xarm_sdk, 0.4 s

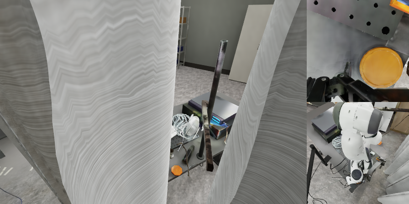R 152 -218 -2, -8 11 -99, 93 37 -4, 87. Camera 391 693 805, -41 -75 -52, -88 48 0
arm.set_servo_cartesian([152.4, -218.2, -2.2, -177.8, -7.5, 111.5])
arm.set_gripper_position(847)

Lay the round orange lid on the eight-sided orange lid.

arm.set_servo_cartesian([155.4, -219.6, -4.1, -178.7, -6.7, 111.5])
arm.set_gripper_position(850)
